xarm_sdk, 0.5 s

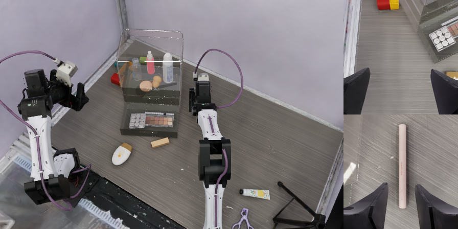R 511 23 67, 63 40 -67, 54 -84 0, 36. L 195 366 274, 86 0 -51, 0 -100 0, 80. Camera -231 -288 1215, 47 28 -84, 51 -86 0
right.set_servo_cartesian([511.1, 23.1, 67.3, 179.8, -48.3, 32.8])
right.set_gripper_position(344)
left.set_servo_cartesian([194.6, 365.6, 274.1, -179.8, -59.7, -0.1])
left.set_gripper_position(769)

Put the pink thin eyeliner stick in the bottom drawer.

right.set_servo_cartesian([522.7, 30.0, 32.8, 179.6, -48.0, 32.7])
right.set_gripper_position(340)
left.set_servo_cartesian([194.6, 365.6, 274.1, -180.0, -59.7, 0.0])
left.set_gripper_position(766)
